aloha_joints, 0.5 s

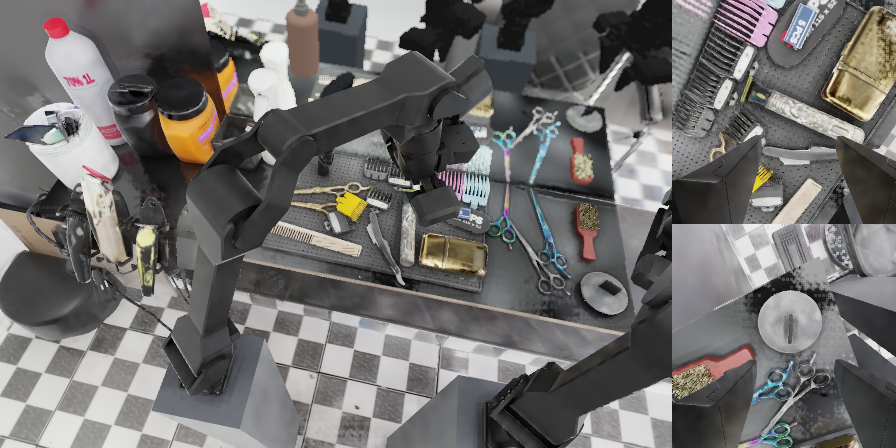R joints -34 97 80 -73 0 82, 252 -402 125, 0 0 -100, -90 44 0, 51. L joints -41 112 101 -67 0 23, 317 -48 139, 16 -14 -98, -89 -44 -8, 48. Camera -119 13 709, 52 8 -85, 18 -98 1
[-0.720, 1.957, 1.766, -1.164, -0.001, 0.396, 0.56, -0.599, 1.697, 1.396, -1.272, -0.001, 1.427, 0.59]

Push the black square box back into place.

done
